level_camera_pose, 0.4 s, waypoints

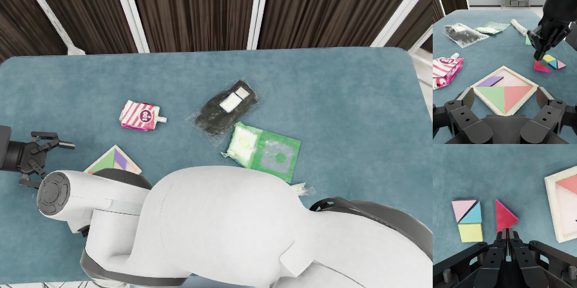R -209 789 149, 15 98 13, -47 -4 88, 1. L -387 745 247, 89 45 0, 1 0 -100, 85. Camera 833, 0 93 37, 100 0 0
R448697287515598513453496588001 L403686312589545500501500400085

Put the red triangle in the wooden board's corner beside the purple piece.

R448698287516598513453496588000 L403687312589545500501500400081
